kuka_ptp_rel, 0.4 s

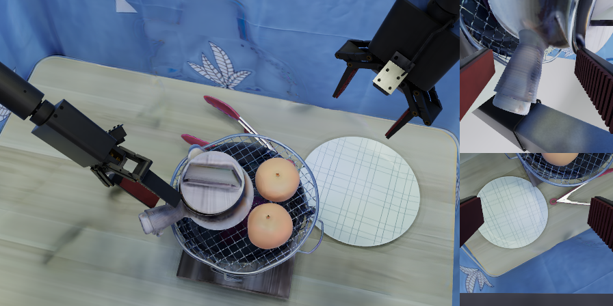R joints 51 88 81 72 -147 -65 31, 460 -160 376, 1 19 -98, 48 86 17, 85. L joints 57 95 -96 -105 -63 105 -36, 328 118 251, -19 -76 -62, -21 -59 78, 70. Camera -5 -47 1024, 49 9 -87, 17 -98 0

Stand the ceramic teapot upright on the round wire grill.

R: GRIP(85.6)
L: PTP_REL {A1 -0.67, A2 -1.65, A3 -1.63, A4 -0.61, A5 -2.12, A6 1.69, A7 -0.83}
L: GRIP(71.6)
